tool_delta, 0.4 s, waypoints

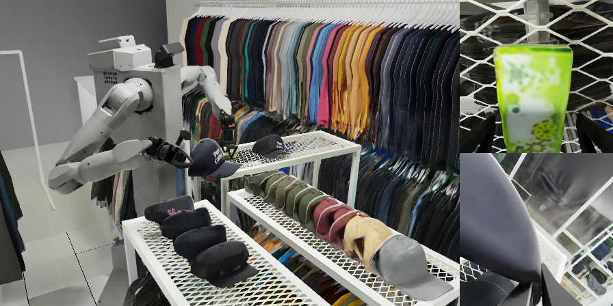R -138 537 1358, 77 9 -63, -47 -59 -66, 7. L -8 809 2195, 2 100 0, -41 1 91, 74. Camera 839, 0 34 94, 100 0 0

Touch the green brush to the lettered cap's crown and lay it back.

R464528535499495499493 L500500493500500501501
